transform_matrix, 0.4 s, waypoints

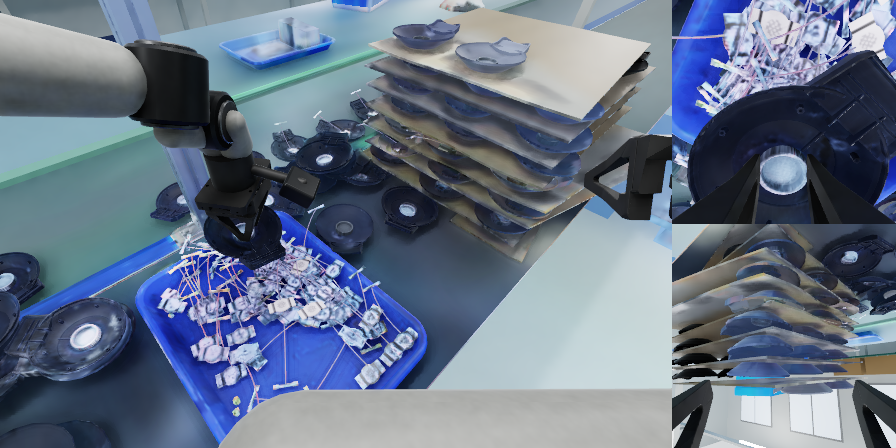R 324 -243 262, 77 4 -63, -3 100 4, 89. L 405 188 110, -1 1 -100, -98 19 1, 29. Base. Camera 64 60 466, 70 -1 -72, 0 -100 0
right matrix: -0.633 -0.028 0.774 0.324 0.009 0.999 0.044 -0.243 -0.774 0.035 -0.632 0.262; gripper: 0.089
left matrix: -0.188 -0.982 -0.011 0.405 -0.982 0.188 0.006 0.188 -0.004 0.012 -1.000 0.110; gripper: 0.029
base: 0.000 0.000 0.000

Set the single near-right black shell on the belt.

left matrix: -0.188 -0.982 -0.011 0.395 -0.982 0.188 0.006 0.228 -0.004 0.012 -1.000 0.110; gripper: 0.023
